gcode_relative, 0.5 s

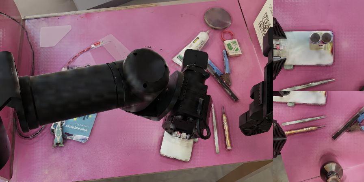R 335 -235 113, 0 -1 -100, -29 -96 0, 0. L 367 -96 50, 0 -1 -100, -38 -93 1, 37. Camera 154 41 773, 42 -5 -91, -13 -99 0

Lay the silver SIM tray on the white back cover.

T2 G91 G1 X-0.7 Y0.2 Z-21.4 A0.7 B0.4 C0.4 S23.9
